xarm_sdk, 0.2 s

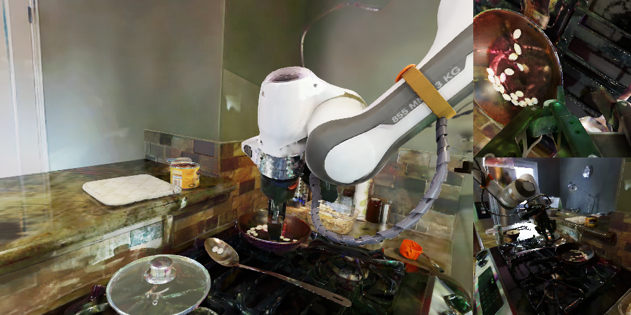R 504 -29 149, 19 -36 -91, -42 81 -41, 39. Camera 211 488 413, 62 -77 -18, -77 -63 6
arm.set_servo_cartesian([503.7, -28.5, 149.1, -156.1, 0.2, -152.5])
arm.set_gripper_position(376)

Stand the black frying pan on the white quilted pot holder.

arm.set_servo_cartesian([510.0, -37.8, 151.9, -153.5, -0.3, -148.0])
